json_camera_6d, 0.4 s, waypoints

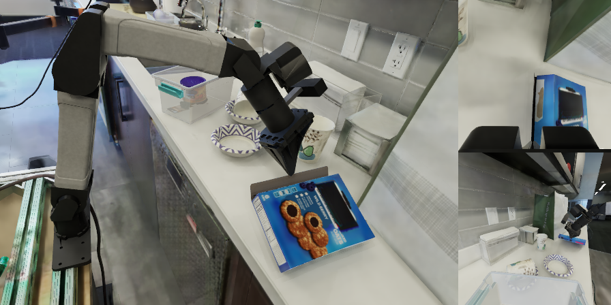R 124 36 610, 57 71 42, 44 17 -88, 1. Camera 463, 9 -82 -56
{"arm": {"position": [0.124, 0.036, 0.610], "rotation": [0.693, -0.687, 0.219, 0.445, 0.168, -0.880], "gripper": 0.001}}

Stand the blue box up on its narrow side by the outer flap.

{"arm": {"position": [0.142, 0.021, 0.557], "rotation": [0.677, -0.690, 0.254, 0.443, 0.107, -0.890], "gripper": 0.000}}
